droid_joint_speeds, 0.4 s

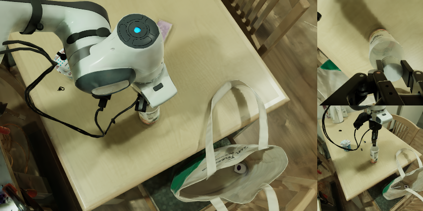R joints -5 17 -4 -117 1 135 31, 590 -88 203, 0 -1 -100, 63 78 0, 31. Camera 486 -347 1032, 14 25 -96, 88 -47 0

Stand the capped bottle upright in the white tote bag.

[-0.02, -0.21, -0.06, 0.30, 0.01, -0.52, 0.03, 1.00]
